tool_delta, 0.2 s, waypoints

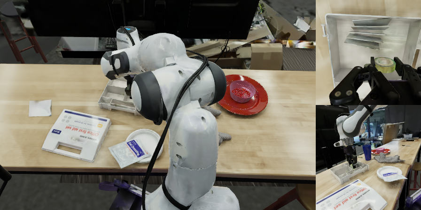R -112 869 775, 0 100 -3, -20 -3 -98, 45. Camera 908, 0 78 63, 100 0 0

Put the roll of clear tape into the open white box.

R498499514503499502460
